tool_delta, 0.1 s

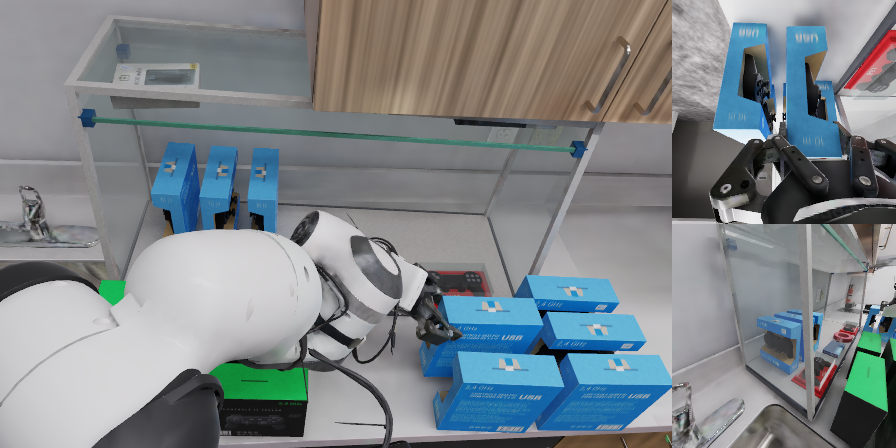R 271 738 516, 78 63 3, -5 0 100, 56. Camera 923, 7 71 70, 100 -10 0

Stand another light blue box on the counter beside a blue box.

R505495513502499502460
